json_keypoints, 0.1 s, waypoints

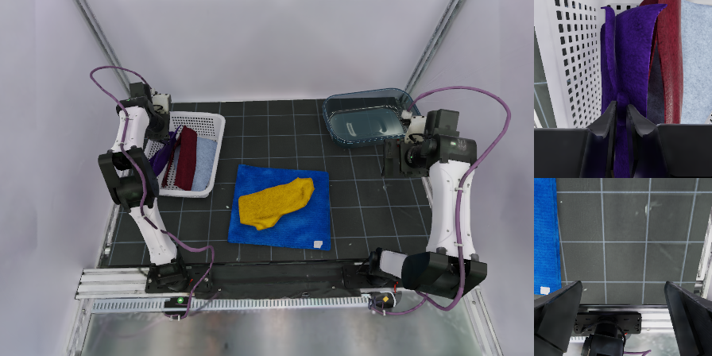R 238 -353 240, 49 0 -87, 0 -100 1, 86. L 466 384 118, 43 -4 -90, -8 -100 1, 9. Camera -179 24 954, 50 0 -87, -2 -100 -1
{"right": {"points": [179.3, -353.0, 344.7, 238.4, -300.4, 240.1, 238.6, -406.4, 240.6]}, "left": {"points": [414.6, 389.0, 226.7, 464.7, 369.5, 118.4, 467.1, 398.7, 118.2]}}

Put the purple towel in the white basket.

{"right": {"points": [179.5, -353.1, 344.9, 238.2, -300.6, 240.0, 238.4, -406.6, 240.6]}, "left": {"points": [432.9, 390.1, 193.0, 485.2, 357.0, 87.2, 491.2, 406.4, 86.5]}}
